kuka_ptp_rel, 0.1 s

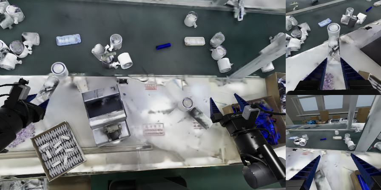R joints 31 -18 14 -118 -3 4 -83, 337 -214 142, 95 15 -29, 16 -99 -1, 103. L joints -1 74 -37 -73 -10 -24 19, 360 460 72, 67 -31 -67, -42 -91 0, 45. Camera 144 212 824, 28 -16 -95, -5 -99 15

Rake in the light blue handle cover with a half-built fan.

L: PTP_REL {A1 -0.01, A2 0.40, A3 -0.07, A4 -2.19, A5 0.51, A6 3.04, A7 -0.86}
L: GRIP(0.3)
